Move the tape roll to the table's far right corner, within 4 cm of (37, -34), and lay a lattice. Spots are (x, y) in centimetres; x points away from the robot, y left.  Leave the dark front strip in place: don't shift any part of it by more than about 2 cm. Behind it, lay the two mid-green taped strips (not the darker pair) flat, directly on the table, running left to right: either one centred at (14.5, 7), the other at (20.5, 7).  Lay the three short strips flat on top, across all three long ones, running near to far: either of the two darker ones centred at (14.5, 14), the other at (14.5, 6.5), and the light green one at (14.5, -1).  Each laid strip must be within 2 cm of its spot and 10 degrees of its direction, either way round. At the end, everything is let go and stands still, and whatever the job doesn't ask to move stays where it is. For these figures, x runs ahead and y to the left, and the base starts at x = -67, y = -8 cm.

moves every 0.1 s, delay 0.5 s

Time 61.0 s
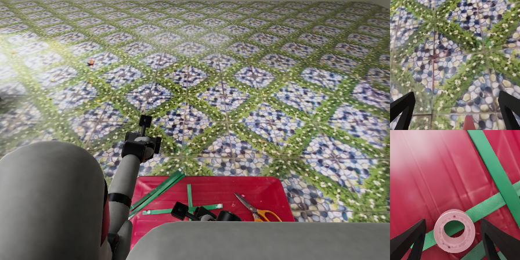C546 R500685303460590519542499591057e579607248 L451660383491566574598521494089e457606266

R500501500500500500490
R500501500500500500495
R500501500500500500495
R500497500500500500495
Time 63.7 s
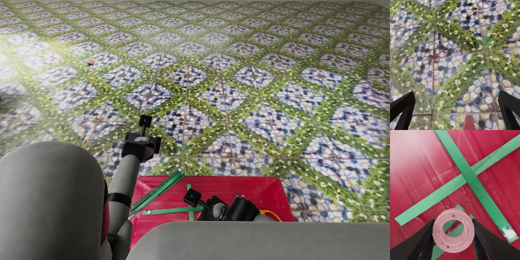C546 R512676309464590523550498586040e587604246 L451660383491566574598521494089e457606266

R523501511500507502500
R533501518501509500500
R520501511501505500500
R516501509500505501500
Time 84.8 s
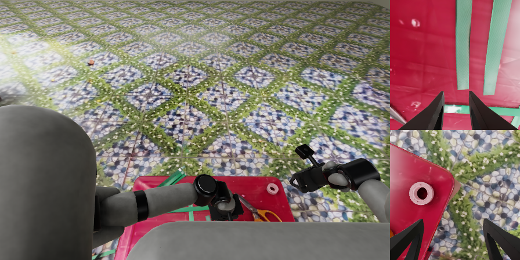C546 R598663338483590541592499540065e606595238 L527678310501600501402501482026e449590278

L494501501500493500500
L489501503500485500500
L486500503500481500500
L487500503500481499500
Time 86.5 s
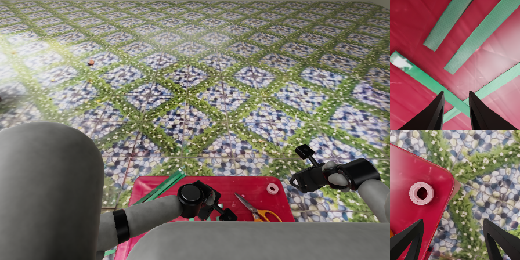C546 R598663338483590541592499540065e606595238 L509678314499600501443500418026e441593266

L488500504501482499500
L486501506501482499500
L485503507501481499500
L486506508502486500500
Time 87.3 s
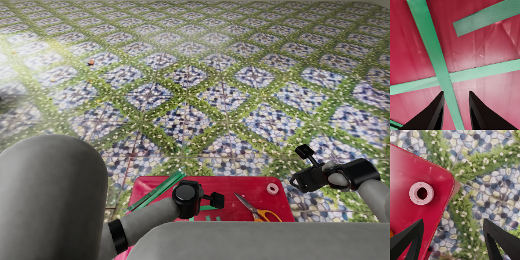C546 R598663338483590541592499540065e606595238 L496678317498600498493498400026e441597260

L495505505502497500500
L496505505502497500500
L495505506502497500500
L497504506502497499500
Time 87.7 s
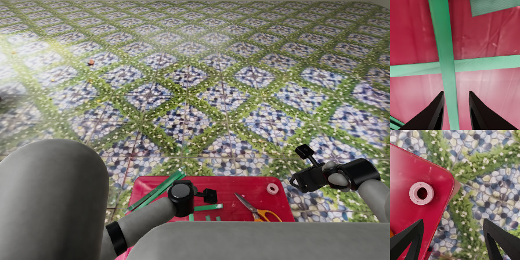C546 R598663338483590541592499540065e606595238 L492680318499600498501498400026e441598258

L499503505
L500501504
L501501504
L501500505
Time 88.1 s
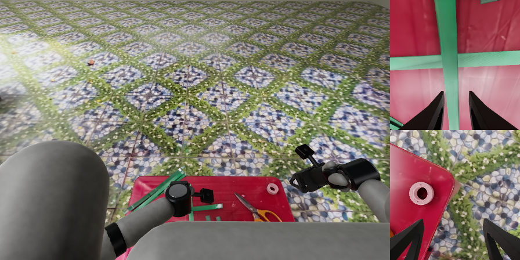C546 R598663338483590541592499540065e606595238 L490682319498600499505499400026e441598258

L501500505
L501500505
L501501503
L501501502
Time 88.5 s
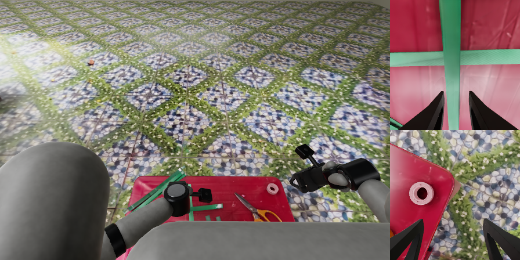C546 R598663338483590541592499540065e606595238 L490683319499600498507499400026e441599257

hold
hold
hold
hold
L500505500
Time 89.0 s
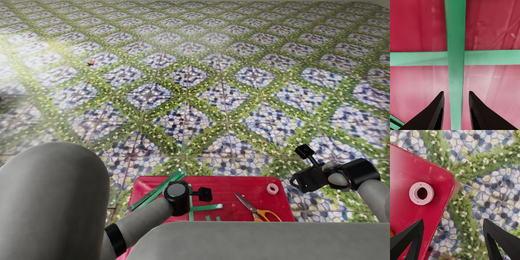C546 R598663338483590541592499540065e606595238 L490682319499600500507500400026e441599257

L500508500
L500509498
L501508498
L501507499
L501506500
L501505499
L500504499
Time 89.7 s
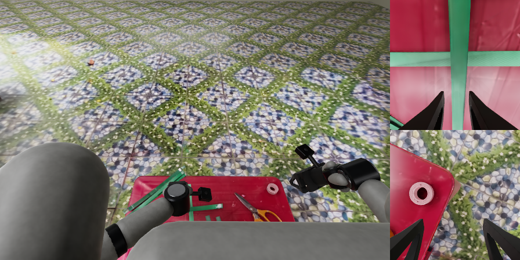C546 R598663338483590541592499540065e606595238 L489684320499600500508500400026e442599257

L500504499
L500503499
L501503499
L501503499
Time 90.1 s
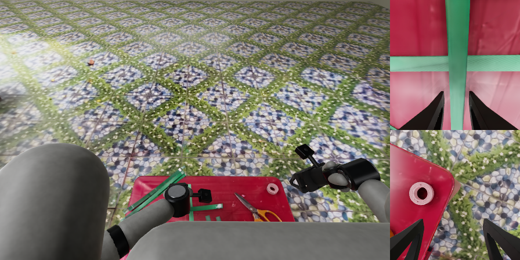C546 R598663338483590541592499540065e606595238 L490686320499600500508500400026e443600257

L501503499
L501503499
L501503499
L501503499
L501503499
L501503499
L501503499
L501503499
L501503499
L501503499
L501503499
L501504499
L501504499
L501504499
L501504499
L501504499
L501504499
L501504499
L501504499
L501504499
L501504499
L501504499
L501504499
L501504499
L501504499
L500503499
L501503499
L501503499499501500495
L500503499499501500495
L500502498500501500492
L500500498500500500492
L501500498500500500492
L500501498499501500493
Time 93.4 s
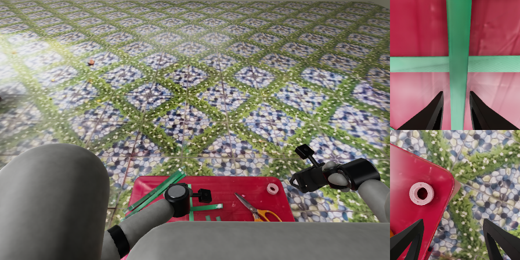C546 R598663338483590541592499540065e606595238 L490686320499600500508500400026e443600257

L501501499499501500494
L500500498499500500494
L500500498500500500495
L501501499500501500506
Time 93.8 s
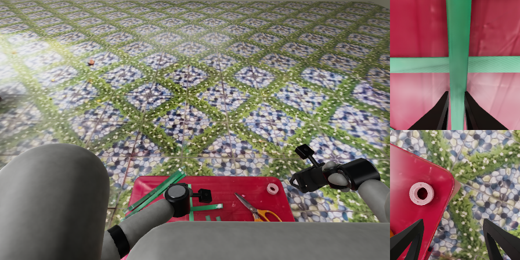C546 R598663338483590541592499540065e606595238 L490686320499600500508500400014e443600257

L501498499
L499496499
L499489500
L499483501
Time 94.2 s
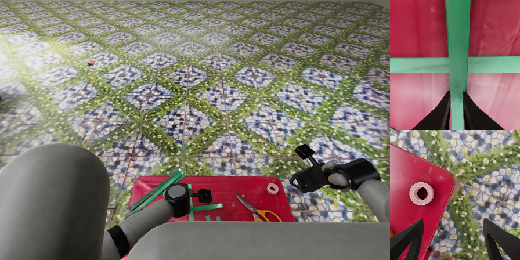C546 R598663338483590541592499540065e606595238 L490686320499600501508501400012e443600257

L499480502
L498481501
L497489501
L497497501
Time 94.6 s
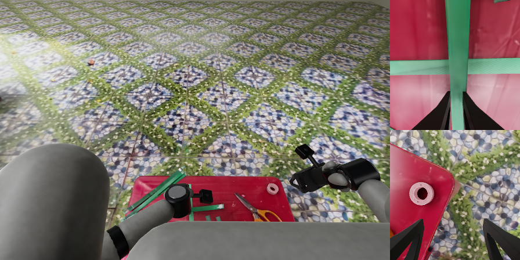C546 R598663338483590541592499540065e606595238 L491684319500600500506500400013e442599257

L498500500
hold
hold
hold
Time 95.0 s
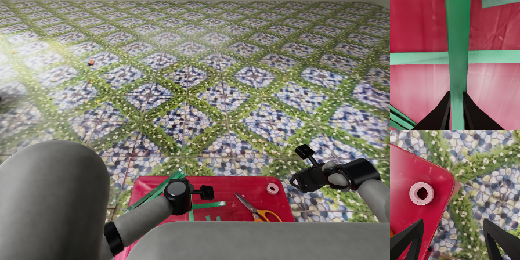C546 R598663338483590541592499540065e606595238 L491677319501600500506500400013e439597258

L494501487500501500500
L488501473500502500500
L483504464499503501500
L483506460499503501500
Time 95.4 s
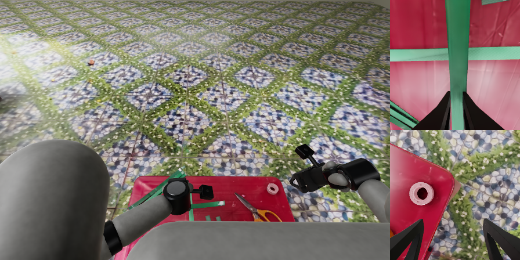C546 R598663338483590541592499540065e606595238 L491677319500600500507500400013e438596257

L485504463500503500500
L485503464500503500500
L484504463499504500500
L484503464499504500500
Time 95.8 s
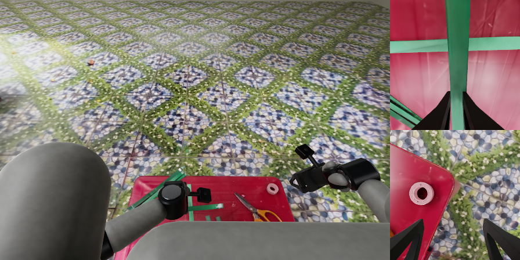C546 R598663338483590541592499540065e606595238 L486676312499600500503500400013e434593254

L485503464500504500500
L487513472
L490522478500502500500e496495496
L494518487e499498502
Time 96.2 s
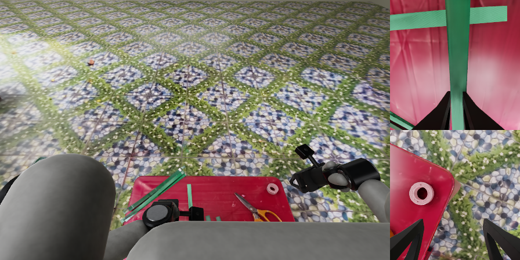C546 R598663338483590541592499540065e606595238 L480676298499600500500500400013e426587246

L499515495
L499516506
L499514504
L503505503
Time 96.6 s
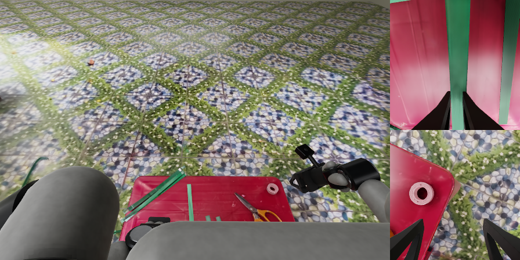C546 R598663338483590541592499540065e606595238 L475680286499600500496500400013e421582242

L502502503
L502502503501500499514
L501502502501500499514
L501502502501500499510
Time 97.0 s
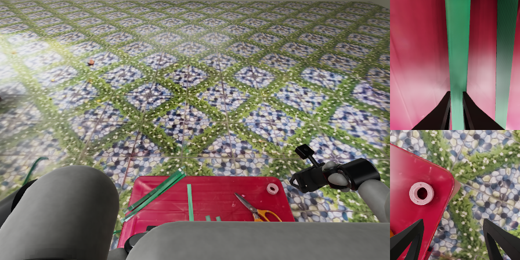C546 R598663338483590541592499540065e606595238 L473685284498600499494499400013e422583242

L501502501
L501502500
L501502500
L501502500
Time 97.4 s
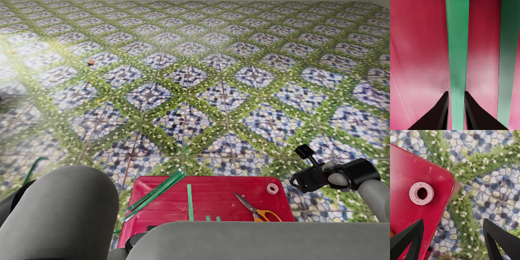C546 R598663338483590541592499540066e606595238 L474685285498600499494499400025e422583242

L500488500
L500475500
L499480499
L495495498e496493507
L496502497
L496502499
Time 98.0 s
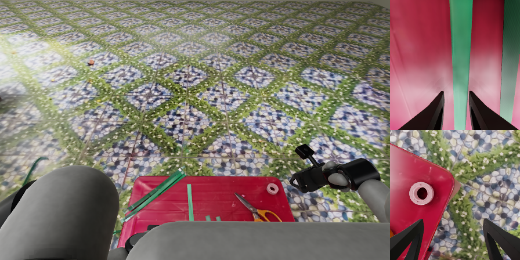C546 R598663338483590541592499540066e606595238 L475684286500600500494500400026e422582242

L496501502
L497501501
L498501500
hold
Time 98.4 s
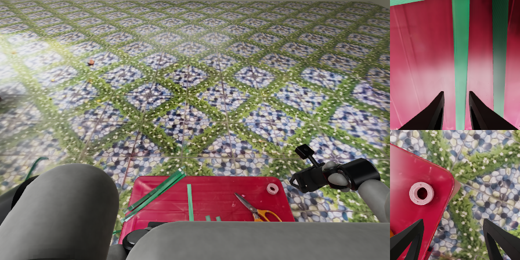C546 R598663338483590541592499540066e606595238 L476678285501600499494499400026e420580243

hold
hold
hold
hold
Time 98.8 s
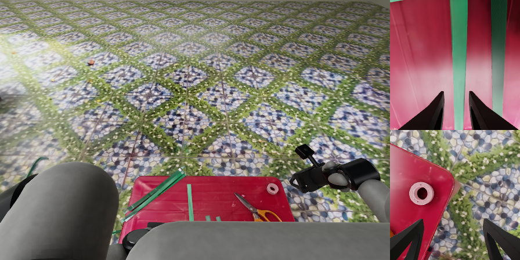C546 R598663338483590541592499540066e606595238 L475678285500600500494500400026e420579244

hold
L503501505500507500500
L507500511500515500500
L511499515500519500500
L512499516500519500500
L513500514499519499500
L512500514499518500500
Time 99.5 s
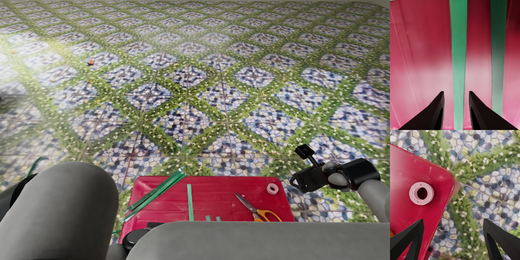C546 R598663338483590541592499540066e606595238 L475678285499600500492500400026e420579245

L511499514500518500500e503498517
L513499513500519499500e503498517
L511499516500519500500
L511498517500519500500
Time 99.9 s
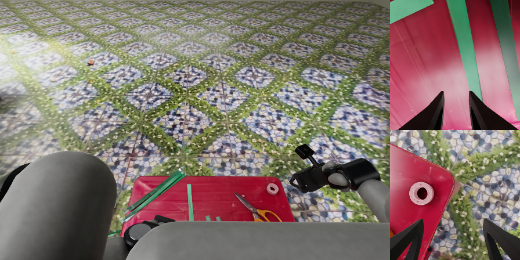C546 R598663338483590541592499540066e606595238 L478678291499600500465500406026e420577249

L513499515500519500500
L512499514500519500500
L512500513500519500500
L512499513500519500500
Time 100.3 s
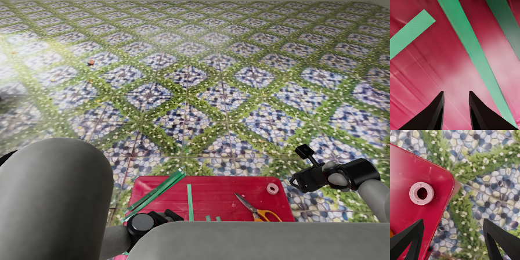C546 R598663338483590541592499540066e606595238 L482678295499600500442500419026e421577255

L512499513500518501500
L512499514500518501500
L513499514500519500500
L512499514500519500500
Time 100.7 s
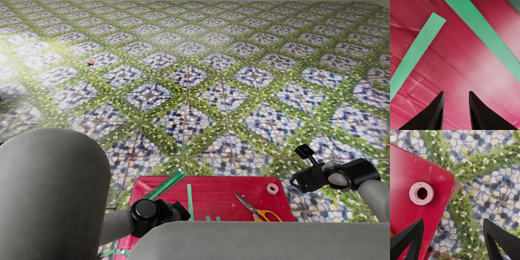C546 R598663338483590541592499540066e606595238 L487677301500600501422500437026e423577260

L513500517500519501500
L514502519501519500500
L514505518501514500500
L511506516501508500500
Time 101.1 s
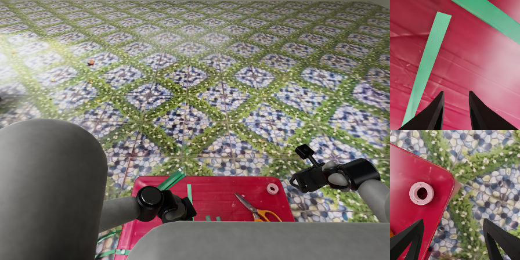C546 R598663338483590541592499540066e606595238 L491677305500600500408500460026e426578265

L511505512501505499500
L510504510501504499500
L508504509501503499500
L508504509501503499500
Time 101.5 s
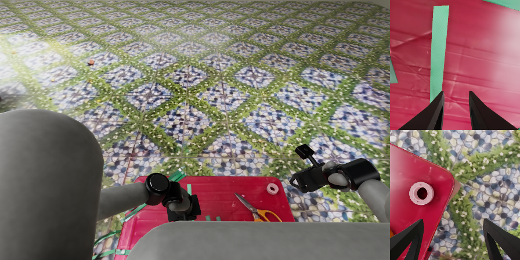C546 R598663338483590541592499540066e606595238 L494679310498600499401498483026e430580271

L508503509500503499500
L507503509500503499500
L507502508501503499500
L505501505
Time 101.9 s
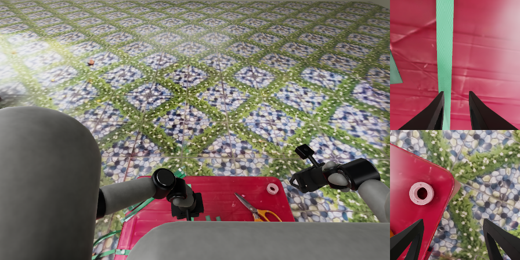C546 R598663338483590541592499540066e606595238 L497681313498600499401498488026e434582273

L504500503
L503500503
L503500503
L503499503
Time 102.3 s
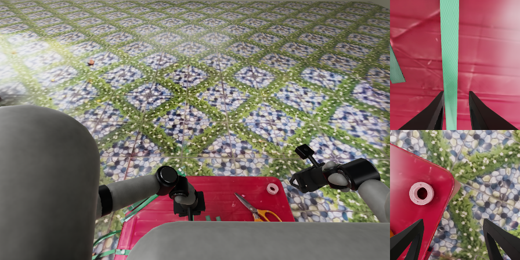C546 R598663338483590541592499540066e606595238 L498683315499600500400499492026e437583275

L503499503
L502500502
L502500501
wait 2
L501505500
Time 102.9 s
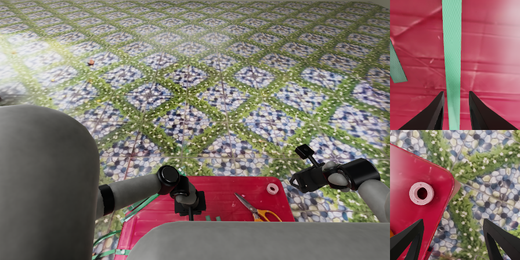C546 R598663338483590541592499540066e606595238 L499683316499600500400499493026e437583275

L501509500
L501510499
L500509498
L500508496
L500507497
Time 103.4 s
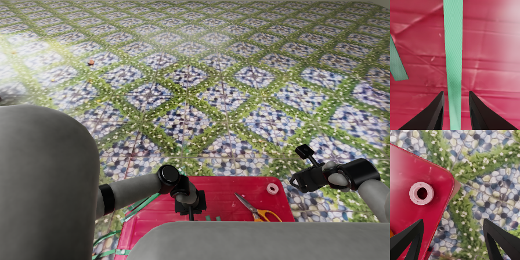C546 R598663338483590541592499540066e606595238 L499683316499600500400499493026e438584276

L500506498
L500505498
L500504497
L500503497
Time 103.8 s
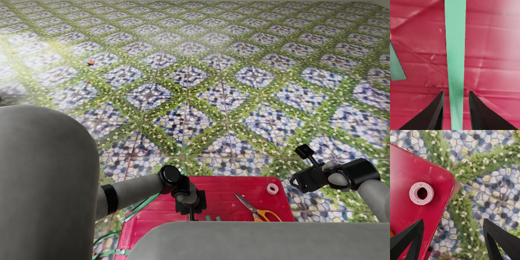C546 R598663338483590541592499540066e606595238 L500685317499600501400499493026e439585276

L500504497499500500495
L500504497499500500495
L500503498500499500492
L500502499500500500492
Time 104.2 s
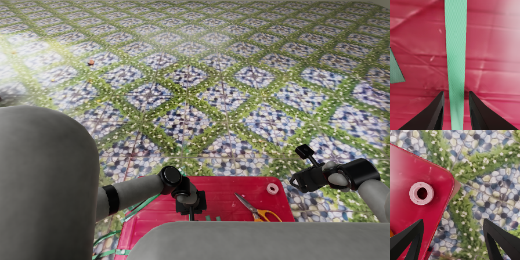C546 R598663338483590541592499540066e606595238 L500686317499600501400499493026e439585276

L499502499500500500492
L499501499500500501493
L500501499500500501494
L500502499500500500495
L500501500500500500495
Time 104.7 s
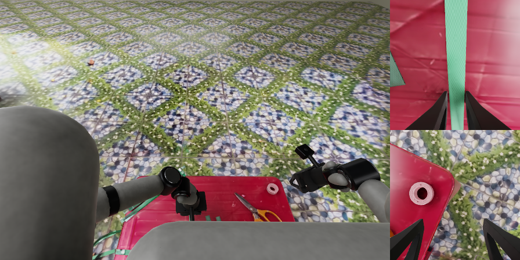C546 R598663338483590541592499540066e606595238 L500686317500600500400500493015e440585276

L499502499500500501495
L500499499500500500506
L500495500
L501489500
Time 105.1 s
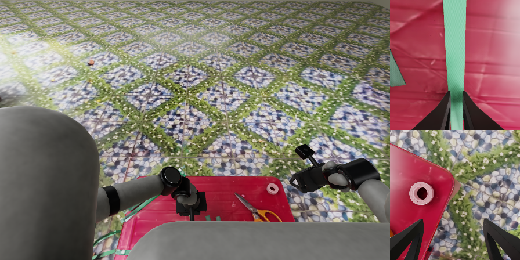C546 R598663338483590541592499540066e606595238 L500686317500600500400500493012e439585276

L497485500
L497482501
L497480503
L497488502
L497497501
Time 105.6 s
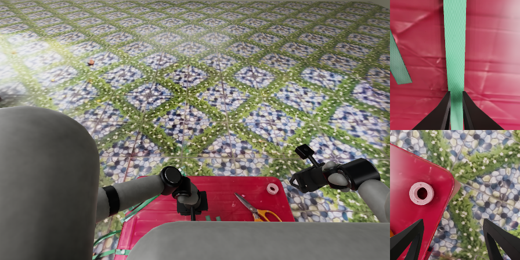C546 R598663338483590541592499540066e606595238 L501684316501600500400501494012e438585276

L497501500
L497501500
L497501500
L498501500
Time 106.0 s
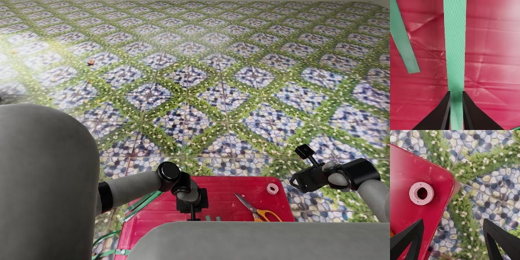C546 R598663338483590541592499540066e606595238 L501677316501600501400501494012e436582276

L498501501
hold
hold
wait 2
L512501491
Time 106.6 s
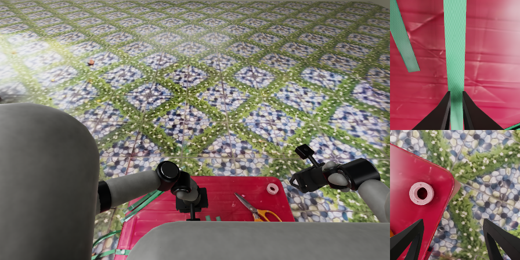C546 R598663338483590541592499540066e606595238 L501677316500600500400500494012e436581276

L525500483500499500500
L534499478500499499500
L537501476
L535501477500499499500
L535500478
L536500478500499499500
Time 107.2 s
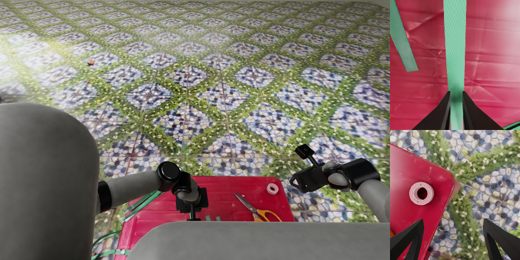C546 R598663338483590541592499540066e606595238 L502677314498600501400498492012e436583275

L536500478500498499500
L535499478
L536499478500499498500
L536499479
